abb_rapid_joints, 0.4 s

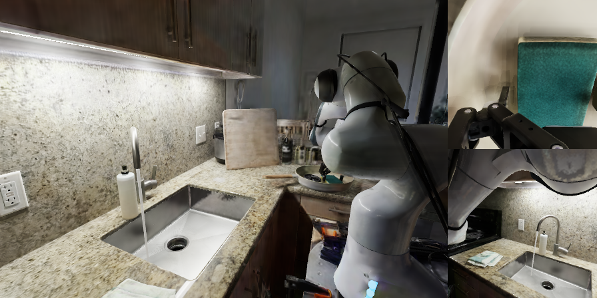R joints -75 49 -11 -92 23 149 -33, 66 -724 14, 7 -16 -99, 92 40 1, 87. Camera 122 516 474, 42 -88 -25, -90 -43 -1
MoveAbsJ [-75.1,49.4,-11.3,-92.2,22.8,148.6,-33.3], vmax, fine, tool0;
g_MoveTo 87.3;

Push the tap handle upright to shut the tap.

MoveAbsJ [-74.0,44.7,-12.4,-94.7,22.3,146.5,-32.9], vmax, fine, tool0;
g_MoveTo 87.1;
